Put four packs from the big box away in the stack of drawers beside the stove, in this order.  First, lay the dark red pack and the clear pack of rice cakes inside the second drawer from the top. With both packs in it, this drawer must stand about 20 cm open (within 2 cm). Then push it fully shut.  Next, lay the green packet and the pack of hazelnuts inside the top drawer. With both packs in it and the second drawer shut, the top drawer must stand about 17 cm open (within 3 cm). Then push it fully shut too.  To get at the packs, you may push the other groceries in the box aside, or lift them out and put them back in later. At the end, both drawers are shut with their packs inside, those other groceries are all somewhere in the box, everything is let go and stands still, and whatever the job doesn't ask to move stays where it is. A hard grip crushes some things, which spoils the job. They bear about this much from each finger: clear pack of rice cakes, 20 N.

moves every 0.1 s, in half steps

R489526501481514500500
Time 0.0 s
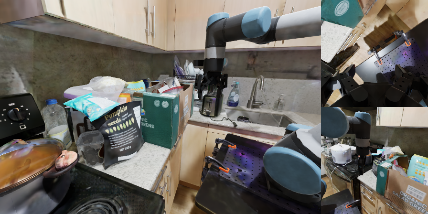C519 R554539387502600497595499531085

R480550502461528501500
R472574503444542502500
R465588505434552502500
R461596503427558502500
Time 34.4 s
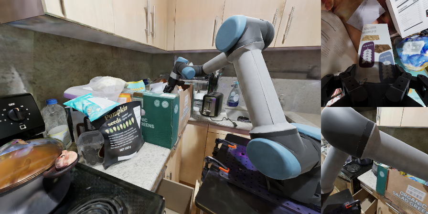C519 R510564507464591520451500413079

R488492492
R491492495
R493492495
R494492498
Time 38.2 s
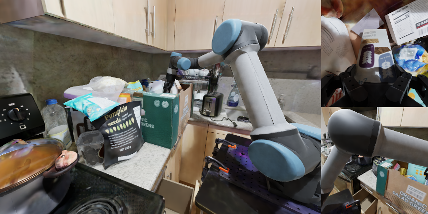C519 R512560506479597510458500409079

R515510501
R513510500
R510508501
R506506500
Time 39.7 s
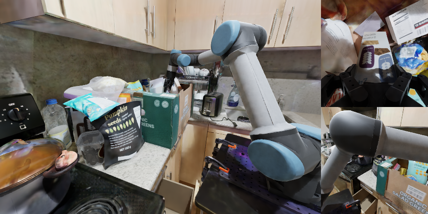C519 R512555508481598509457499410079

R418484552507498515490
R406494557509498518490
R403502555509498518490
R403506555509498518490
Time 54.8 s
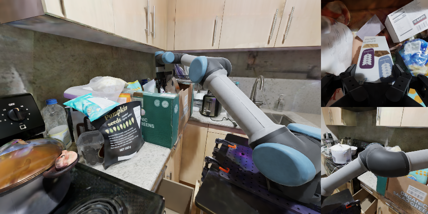C519 R503559514509600496453501412079

R503516491496500494490
R503516492
R501516492
R500516494
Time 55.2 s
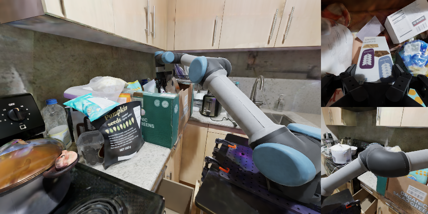C519 R503558514510599496453501412079

R500516494
R500516494
R502516494
R505516493
R505516491495500496490
R508514490495500496490
R510514491493500495490
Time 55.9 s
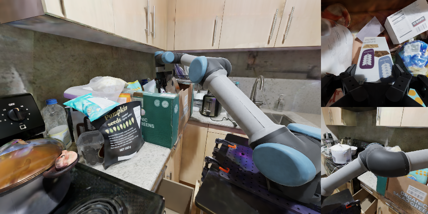C519 R504558514510599496453501412079

R510514491493500495490
R510512491493500495490
R510514491493500495490
R509514493493500495490
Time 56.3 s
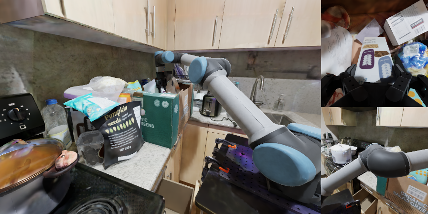C519 R504558513511599494453500412079

R511514493495500496490
R511514493495500496490
R511514493495500496490
R510514495495500496490
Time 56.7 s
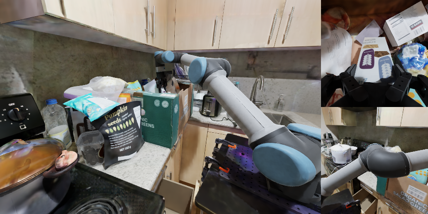C519 R505558512512599493453500412079

R510512495495500496490
R510512497
R507512498
R500500500500500500490
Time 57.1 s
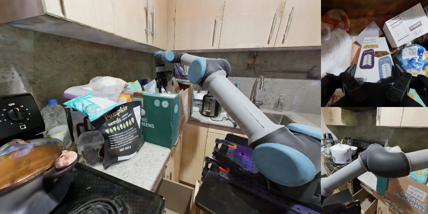C519 R505558512513599492453499412079

hold
hold
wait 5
R508488496502498505490
R515474494505498510490
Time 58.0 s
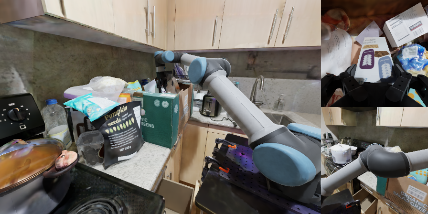C519 R505558512512599493453499411079

R525468500511496518490
R533466509514494528490
R536484529520492539490
R537504547525490549490
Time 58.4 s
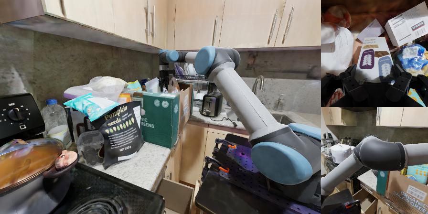C519 R508556513502600498456499410079

R525526551527490552490
R514540551525492551490
R501548547524494548490
R492554542522494546490
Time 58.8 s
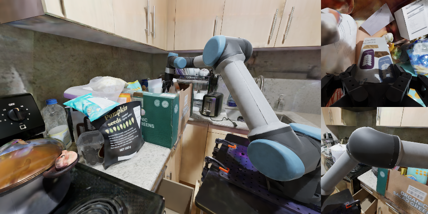C519 R510561519481598508459499409079

R491540531516496533490
R495524521511498523490
R498510512506498513490
R500500506504500508490
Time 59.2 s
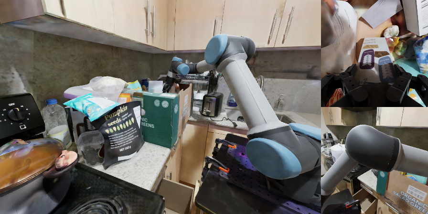C519 R509566522470595512460499408079

R501494504
R501492503
R501492503
R502492501
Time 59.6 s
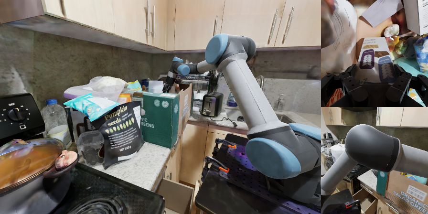C519 R509565522469594513460499408079

R502494501
hold
hold
hold
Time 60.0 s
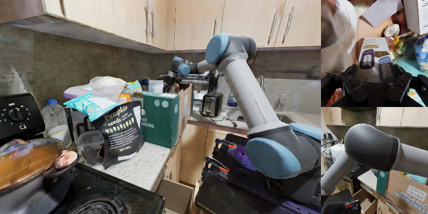C519 R509565522468594513460499408079

hold
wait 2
R497510503
R496516505502498501490
R494524506501496503490
